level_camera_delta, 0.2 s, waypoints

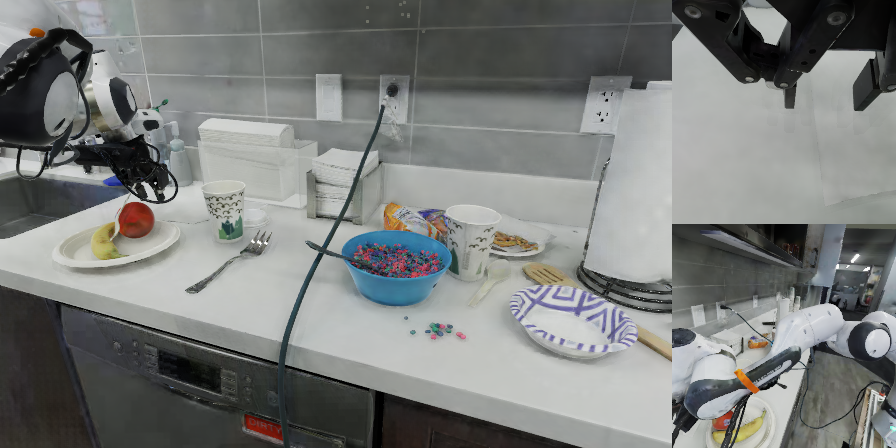R -457 329 966, 9 96 28, 96 -1 -26, 48. Camera 366, 0 39 92, 100 1 0

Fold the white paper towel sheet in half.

R502508502500501501501
